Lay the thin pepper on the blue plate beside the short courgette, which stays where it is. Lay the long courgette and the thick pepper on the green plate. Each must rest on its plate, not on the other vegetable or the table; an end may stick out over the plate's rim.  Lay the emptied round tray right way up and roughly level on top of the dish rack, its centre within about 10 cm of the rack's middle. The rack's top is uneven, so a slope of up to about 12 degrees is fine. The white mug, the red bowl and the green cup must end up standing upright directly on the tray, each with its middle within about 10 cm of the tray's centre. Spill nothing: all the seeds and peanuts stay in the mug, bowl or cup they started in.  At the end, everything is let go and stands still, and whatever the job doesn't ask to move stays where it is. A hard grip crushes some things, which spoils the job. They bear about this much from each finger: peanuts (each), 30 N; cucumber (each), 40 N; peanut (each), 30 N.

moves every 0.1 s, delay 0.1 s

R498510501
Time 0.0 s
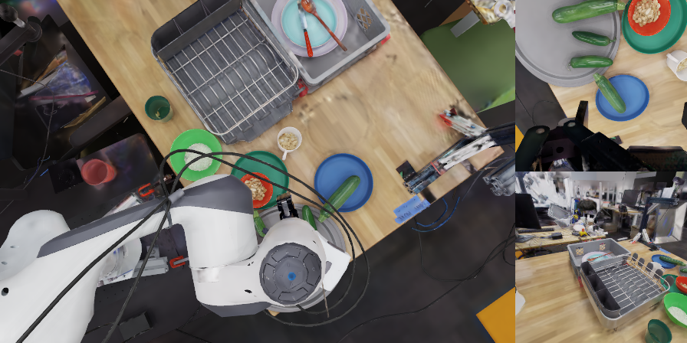C586 R520694236511599505476497597089e398603211

R497519502
R493543503502498502487
R491562505504496503487
R488580507506493505469
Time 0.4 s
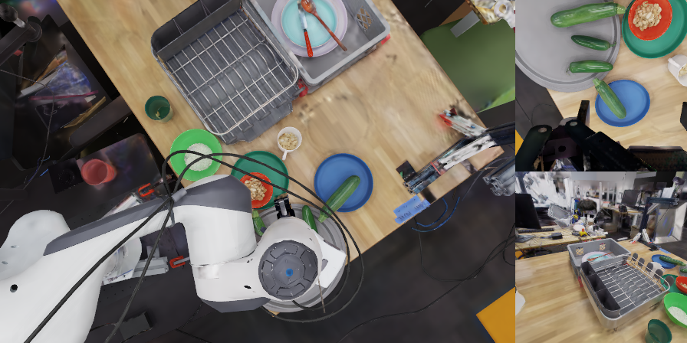C586 R518700236509599505476497597082e399603211

R487589507508492506479
R486592507508491507460
R486593507509490507469
R485592507509490507473
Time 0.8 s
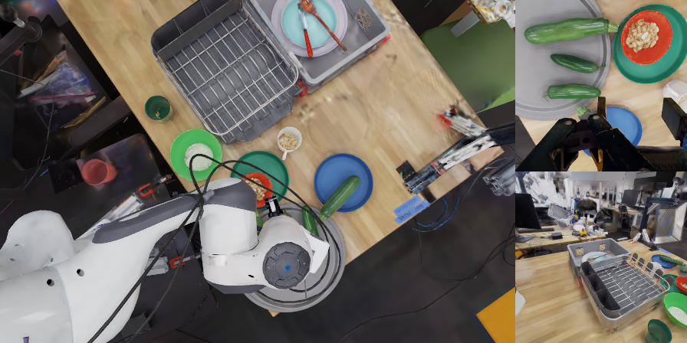C586 R513726239501599513469488594053e410604214

R486592507508490507482
R488586506506492505492
R491580506505493504500
R496563506503495502500
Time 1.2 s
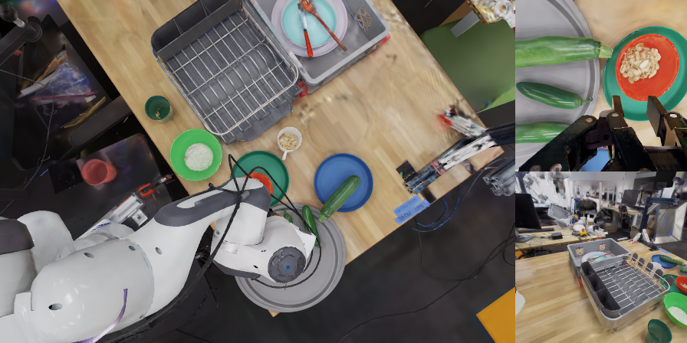C586 R506753241491597521463477590030e426608221

R500547507502496500500
R506526506
R509511504
R510502502
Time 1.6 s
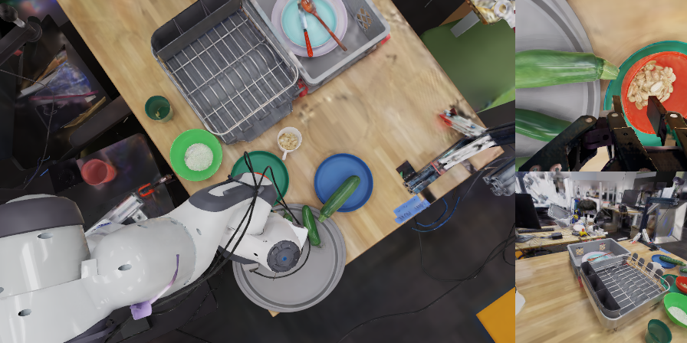C586 R503768242487597522461475589031e437614227

R509498501
R507498500
R503500500
hold
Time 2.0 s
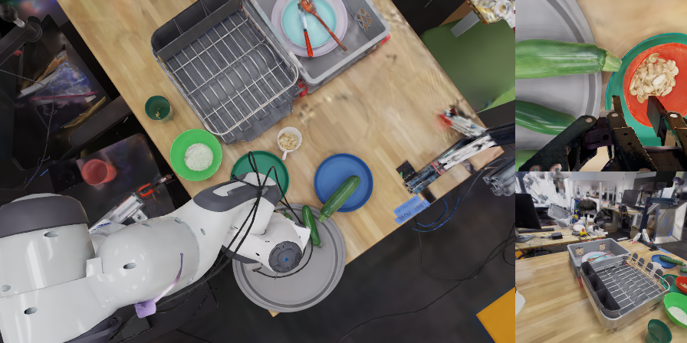C586 R505767243489597523460475588031e439614227

hold
hold
hold
hold
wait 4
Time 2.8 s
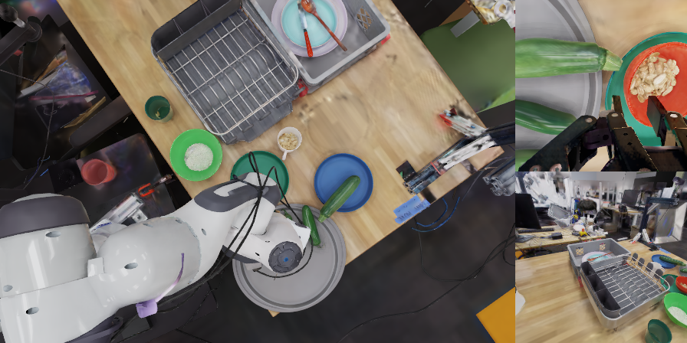C586 R505768243489597523460475588031e439615227

hold
R498509502
R497518504
R496528506
R495535507
R497532505
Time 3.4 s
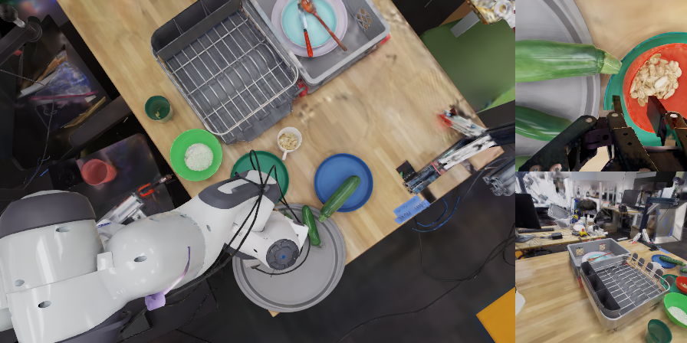C586 R504772244490597523460475588031e441616228

R500526504
R503515503
R505507502
R506501501
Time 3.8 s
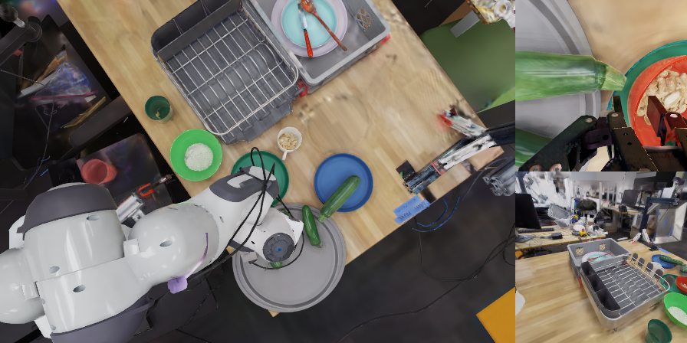C586 R503780245489597522460475588031e447620230

R505499501
R504499501501500500470
R503500501500500500470
R502500501500500500473
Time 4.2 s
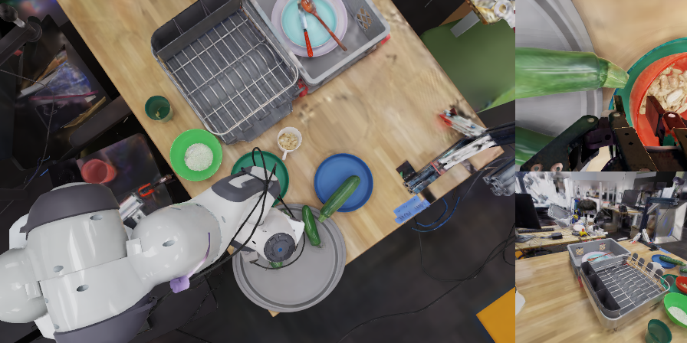C586 R504780245489597522460475588023e447621231

R501500501500500500482
R500494501500500500491
R500487501500500500495
R500472501500500500495
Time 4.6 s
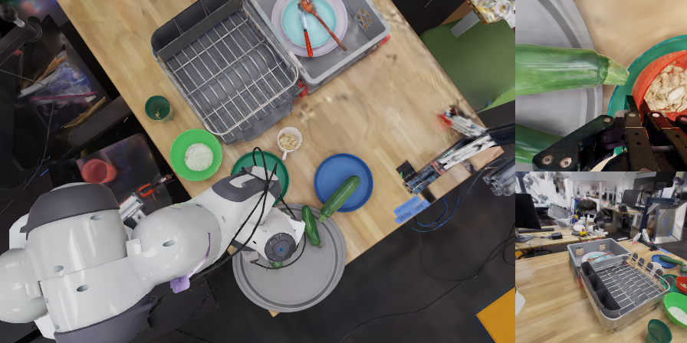C586 R504780245490597523460475588005e447620230

R499457500500500501495
R496452500
R493451500
R488464500
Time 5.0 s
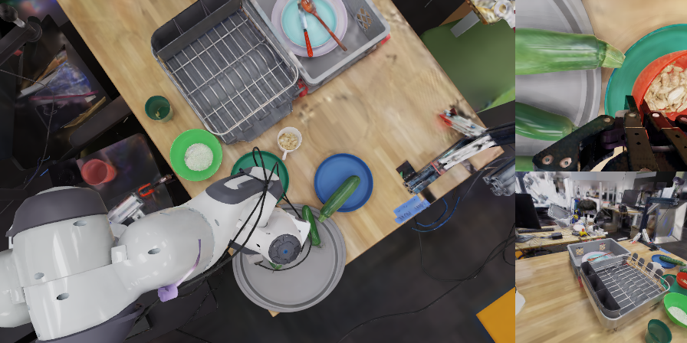C586 R507773246491597523459475588005e443618229

R485476499
R484487498499501503495
R485492498498501503495
R487493498498501503495
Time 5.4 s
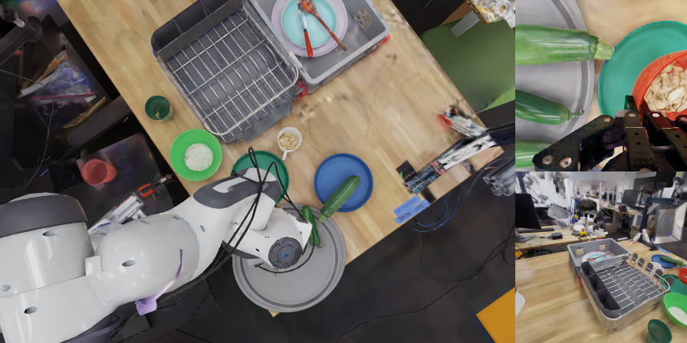C586 R507767246491597524459474587005e438614227

R488493498498501502495
R491492499
R493493500
R496495500
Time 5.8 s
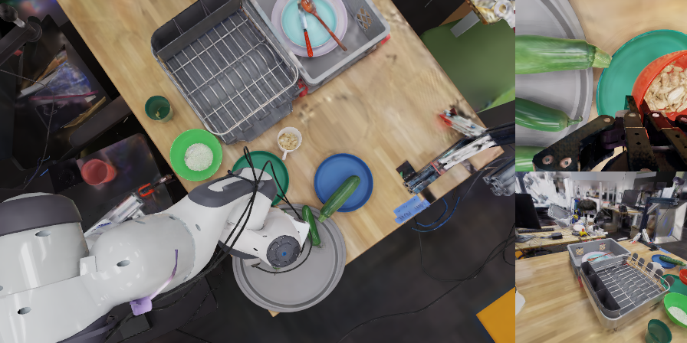C586 R505766246490597523460475588005e437613227

R499497499
R500500499
R501502499
R501502500
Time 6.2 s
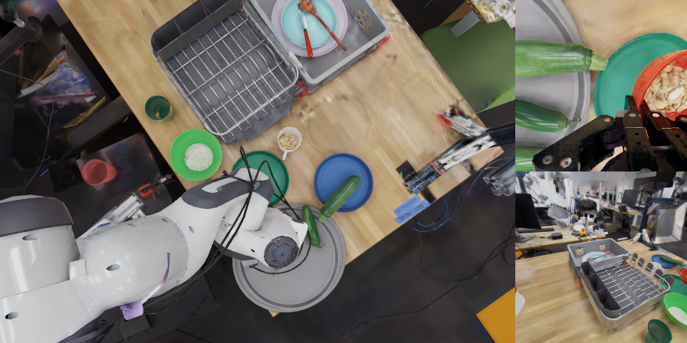C586 R503764246490597523460475588005e435612226

R502502500
R502502500
R502502500
R502502500
R502502500
R502502500
R504496502
R506489503
R518479512
R528470521
R542466533
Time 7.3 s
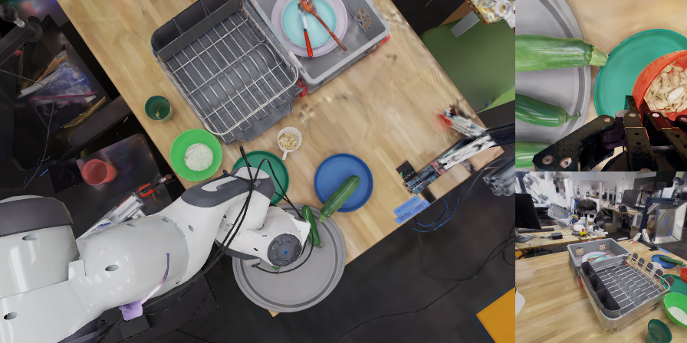C586 R506762247490597522460476588005e435612226

R552466540
R559473545
R563482547
R566495548
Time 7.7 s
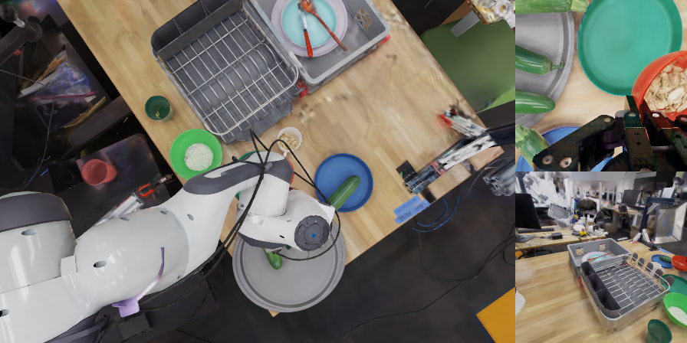C586 R520751258491597523460475588005e436613228

R568505549
R569514552
R569519553
R567528555
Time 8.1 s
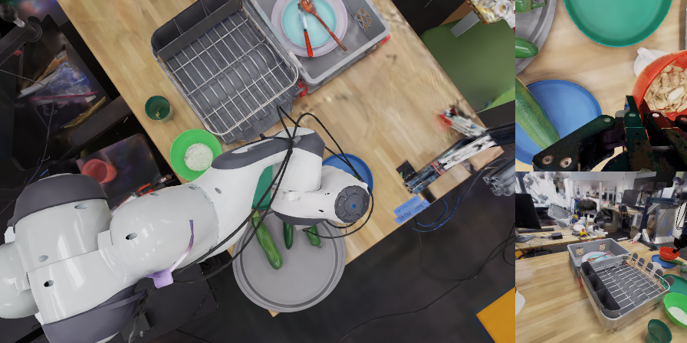C586 R538749271491597523460475588005e446621235

R565534556
R557544553
R550551550
R537557539
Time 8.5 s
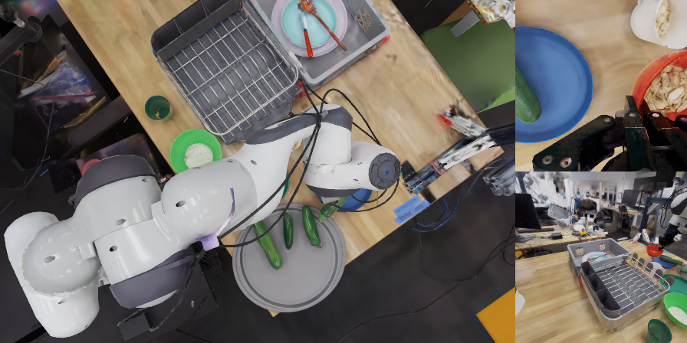C586 R553757286491597522460476588005e458636242

R527559530
R518553519
R513545512
R511532509
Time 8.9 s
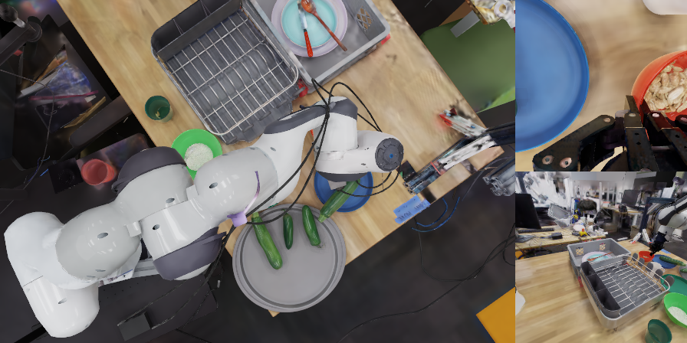C586 R559773292489597521460476588005e466651247

R510522508
R509513508
R509507508503501499496
R508503507503501499496
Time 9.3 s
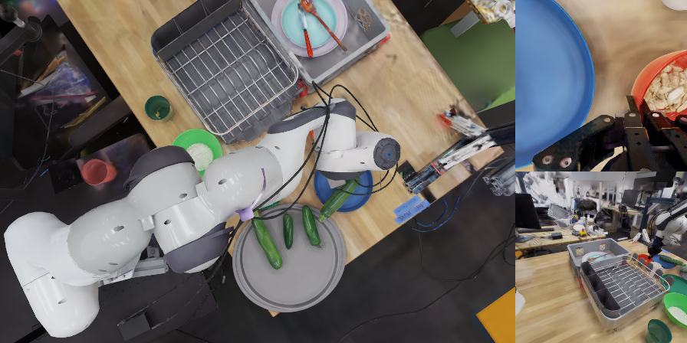C586 R560779293488597520460477588005e469657248

R507502507503501499496
R505503506
R504503506
R504504505502501499522
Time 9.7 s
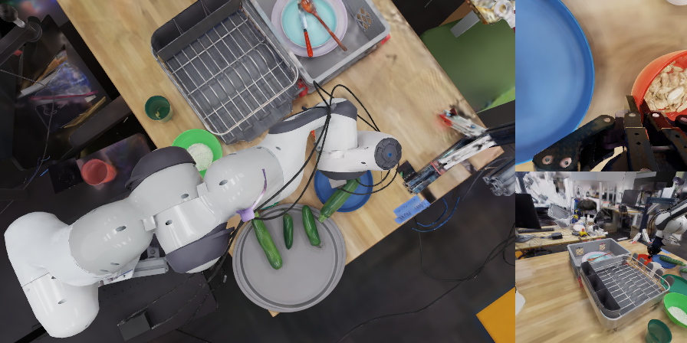C586 R561779293489597521460476588005e469658248

R503504504501501499522
R502503503501501499520
R501502502501500500511
hold
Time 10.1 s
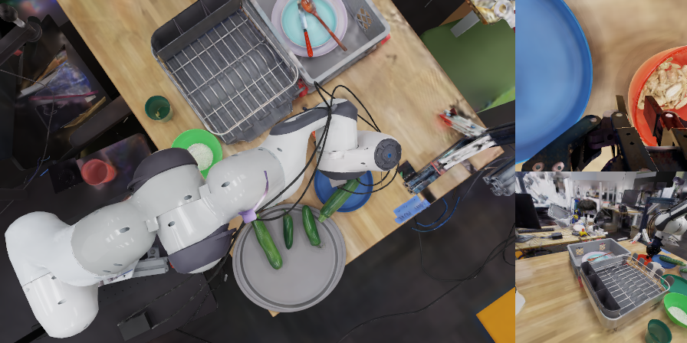C586 R562780294489597522460475588026e470659247

hold
hold
hold
hold
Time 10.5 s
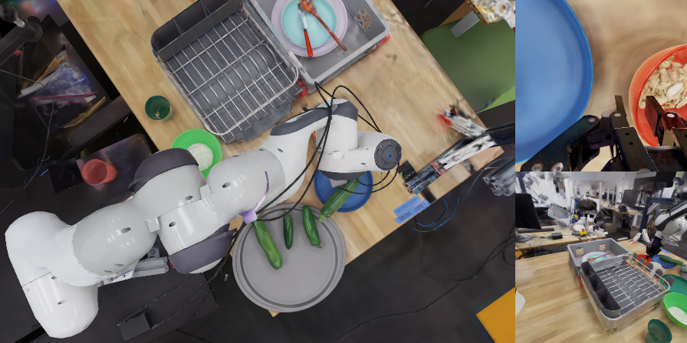C586 R562781295490597523460475588027e470659247

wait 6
R499491498
R500482496
R498468487499501500500
R495455478499502501500
R483450461497509502506
R470449446496516503506
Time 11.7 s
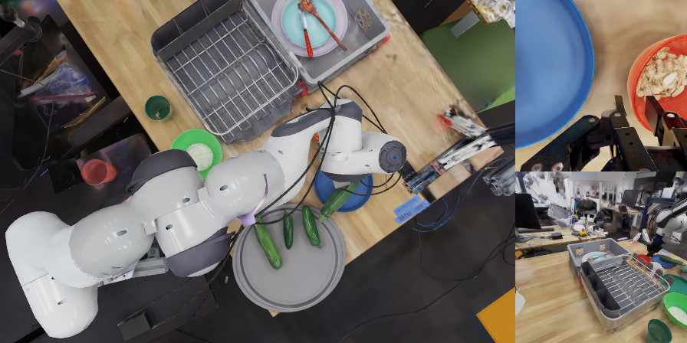C586 R564775293491597524461475589028e469655246

R457457437495525504511
R449465434494531503507
R445473435493535502512
R442479436492537502507
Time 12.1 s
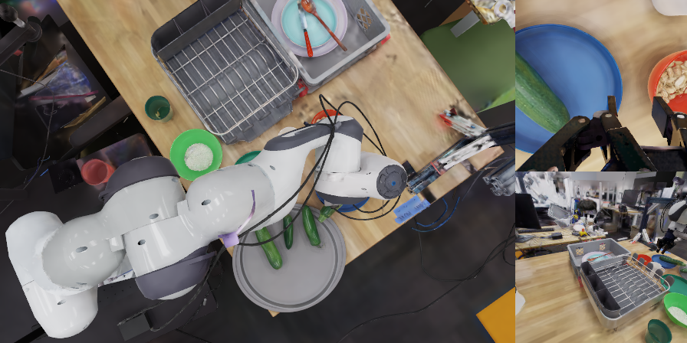C586 R559764276493597521483478596041e462641241

R440482439492537502512
R441484440493538502508
R441487441493538501512
R442489442493538501507
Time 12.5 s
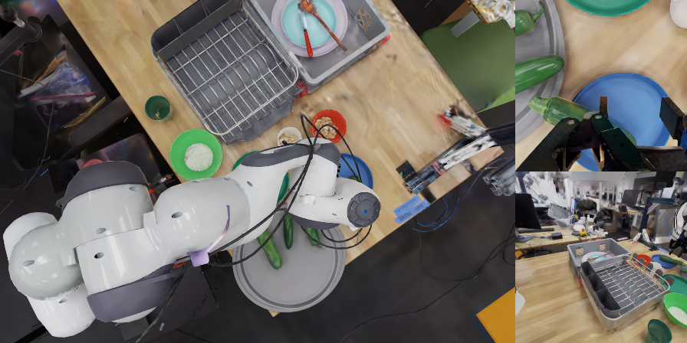C586 R546761258496599515519485597055e453628238

R442491443493537501510
R442493444493537501505
R443497445493537501505
R443500445493536501500
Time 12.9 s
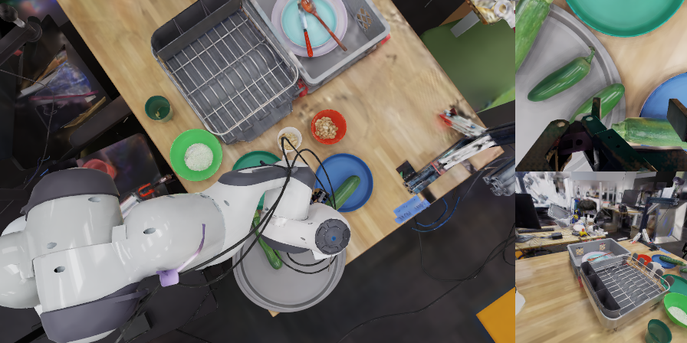C586 R534761241499600510554492584067e445620235

R443505446493535500500
R443509447493534500500
R446516454494527500500
R451522460495521500500
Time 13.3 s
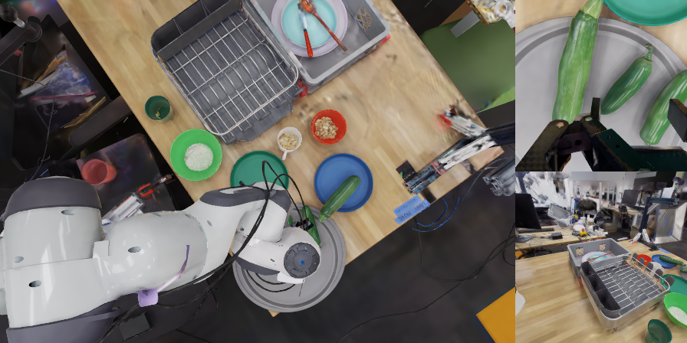C586 R520764224499600503580499560068e440616232

R464523473497513500500
R476523484499508499500
R487515492499505499500
R493510495
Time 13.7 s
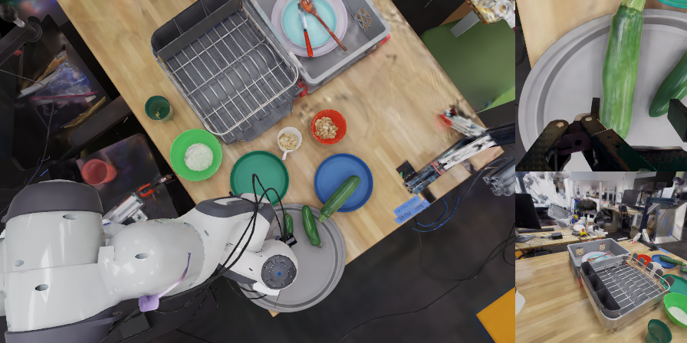C586 R510771216498600501588501547068e440616231

R496504497
R497501498
R498500498
R498500498
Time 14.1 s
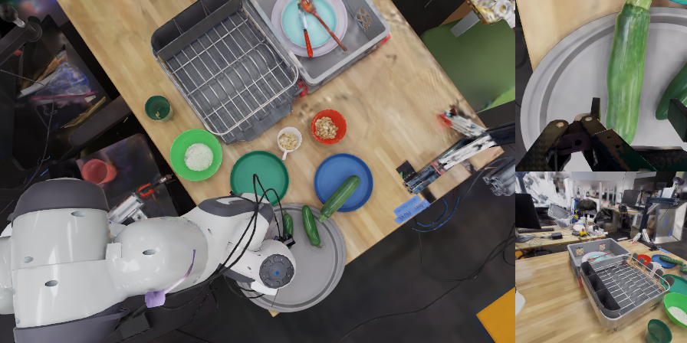C586 R509773216498600500589502546068e442617232

R497500499
R497500499
R497499500
hold
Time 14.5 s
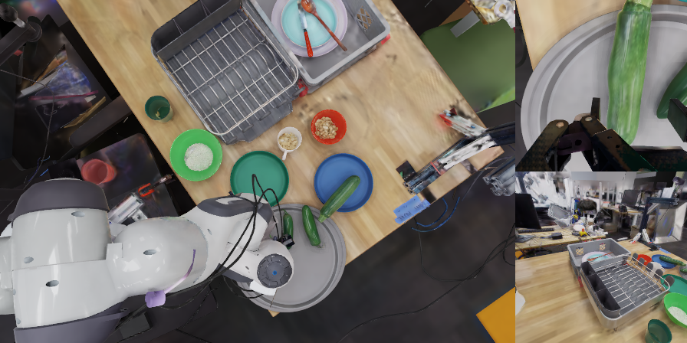C586 R509773215499600499589501546068e442617232

hold
R500498501
R500498501
R500498501
R500504501
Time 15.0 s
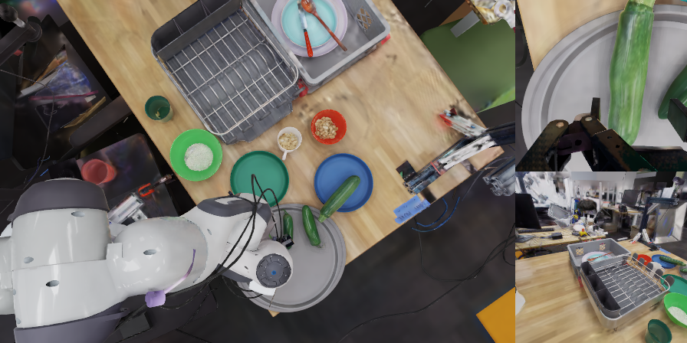C586 R509773215499600499589501546068e442617232

R500511501
R499524500
R499536498
R499540496
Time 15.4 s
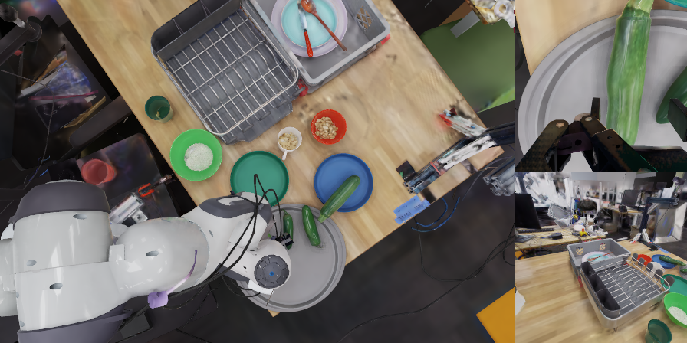C586 R508775216500600502589499546068e443618231

R501540495
R505533496
R507527497
R508519498
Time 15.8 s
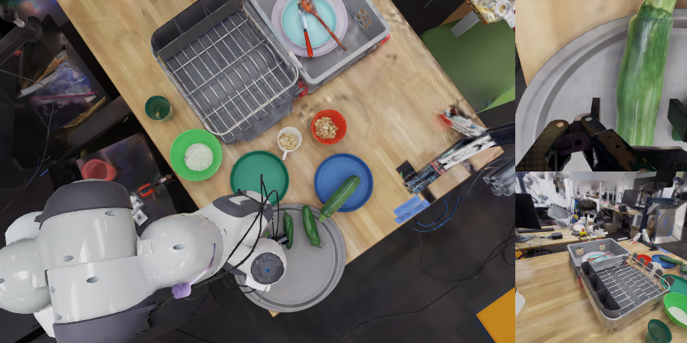C586 R507783216500600501589500546068e449622232

R507514498
R506510498
R505509499
R505509499499500500460
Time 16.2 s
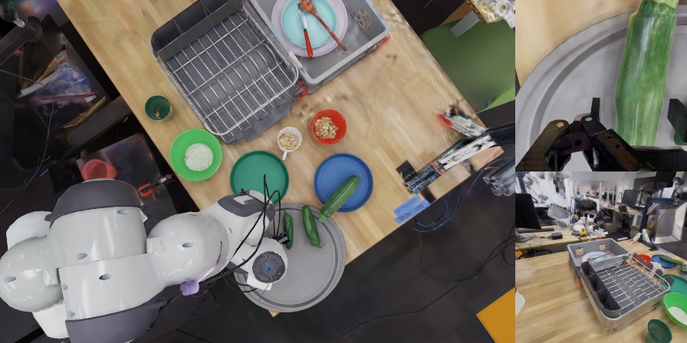C586 R507785215500600501589500546068e451624232

R504509499499500500460
R504509498499500500460
R503507498499500501460
R502499499500500500460
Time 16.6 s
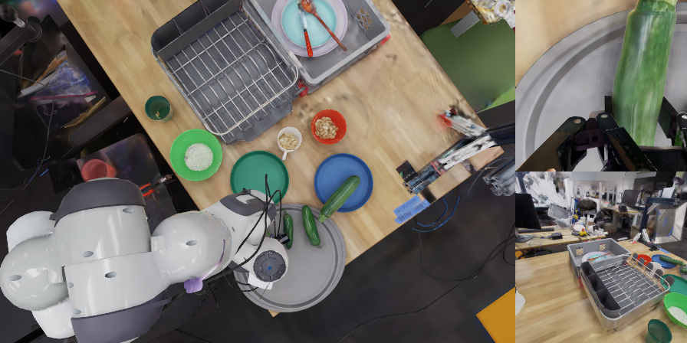C586 R508787215500600500589500546044e452625232

R501491499500500500460
R501479499500500500460
R500466499500500501460
R498461502
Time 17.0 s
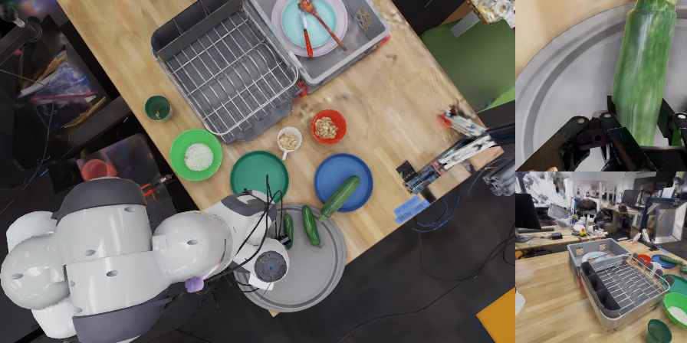C586 R509786214501600499588500547041e452625233

R496458506
R492466509
R487475508502502502490
R485483507502502502490
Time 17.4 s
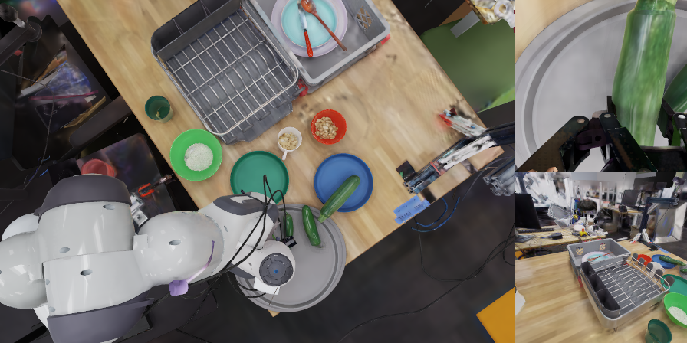C586 R512779214501600498588499548041e448622233

R485487505
R487489505
R488488505
R491488506
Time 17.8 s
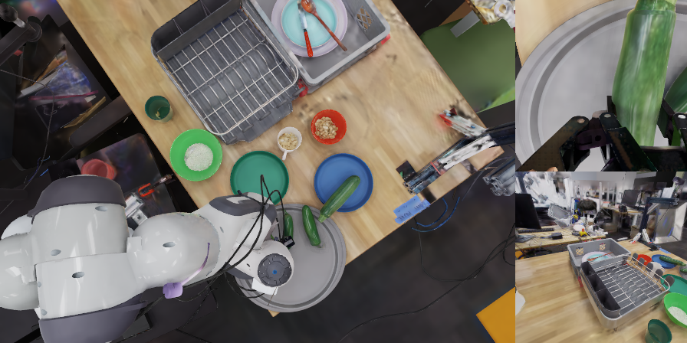C586 R510778214500600499588500547041e446620233

R494490505
R497493504
R499497501
hold
